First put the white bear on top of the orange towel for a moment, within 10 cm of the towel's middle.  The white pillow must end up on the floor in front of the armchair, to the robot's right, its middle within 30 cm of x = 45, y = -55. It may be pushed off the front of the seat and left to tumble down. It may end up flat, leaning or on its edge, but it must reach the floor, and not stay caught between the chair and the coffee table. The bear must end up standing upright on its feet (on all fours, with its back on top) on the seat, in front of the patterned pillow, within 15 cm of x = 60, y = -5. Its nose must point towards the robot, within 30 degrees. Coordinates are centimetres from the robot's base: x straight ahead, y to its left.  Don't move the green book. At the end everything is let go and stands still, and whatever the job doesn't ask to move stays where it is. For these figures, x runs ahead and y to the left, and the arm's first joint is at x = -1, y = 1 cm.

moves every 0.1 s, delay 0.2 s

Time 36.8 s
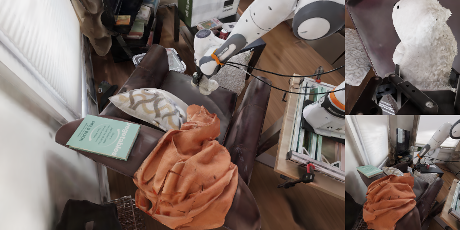C559 R545724437513599504428512431075e602576383

R491560508502502502490
R491545508502502502490
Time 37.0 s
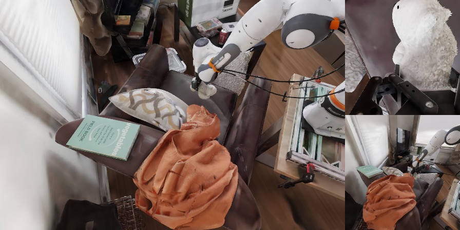C559 R545735437513599504428512431075e599585385

R490534508502503502490
R491525507502503503490
